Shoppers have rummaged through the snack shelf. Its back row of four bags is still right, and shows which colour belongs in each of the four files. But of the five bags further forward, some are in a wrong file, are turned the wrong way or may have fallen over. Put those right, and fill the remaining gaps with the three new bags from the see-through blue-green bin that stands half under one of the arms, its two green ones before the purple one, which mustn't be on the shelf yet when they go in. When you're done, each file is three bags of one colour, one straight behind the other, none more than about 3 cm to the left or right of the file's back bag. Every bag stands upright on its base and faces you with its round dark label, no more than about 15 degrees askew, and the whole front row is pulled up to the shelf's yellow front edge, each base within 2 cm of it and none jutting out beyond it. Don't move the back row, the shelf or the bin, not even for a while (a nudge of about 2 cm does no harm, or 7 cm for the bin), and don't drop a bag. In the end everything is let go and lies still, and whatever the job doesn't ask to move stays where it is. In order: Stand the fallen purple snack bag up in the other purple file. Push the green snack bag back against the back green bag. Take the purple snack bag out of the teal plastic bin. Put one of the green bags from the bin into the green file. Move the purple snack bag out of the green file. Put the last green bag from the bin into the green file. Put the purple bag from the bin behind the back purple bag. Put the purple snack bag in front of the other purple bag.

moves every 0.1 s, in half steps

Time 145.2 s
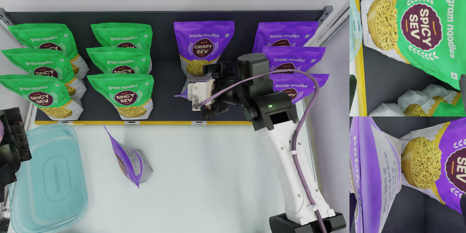C572 R521657328435561545499440580084 L394644292440560552501435576085

R512502582522504497500
R512500584524504496500
R512496584526504496500
R513498581526506496500
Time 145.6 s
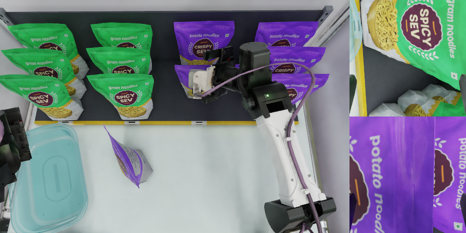C572 R521655341435553554499428569085 L394644292440560552501435576085

R515498581528506495500
R524486541519506495500
R533478502509506496500
R539472458501508498500
